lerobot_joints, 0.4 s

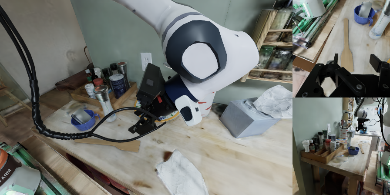R joints -47 26 -7 -102 16 81 11, 315 -303 149, -26 70 -66, 94 34 -1, 73. Camera 104 -494 448, 68 43 -59, 48 -87 -8
{"j1.pos": -46.7, "j2.pos": 25.5, "j3.pos": -6.6, "j4.pos": -102.4, "j5.pos": 15.7, "j6.pos": 81.1, "j7.pos": 10.8, "grip.pos": 83}

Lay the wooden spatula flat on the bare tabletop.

{"done": true}
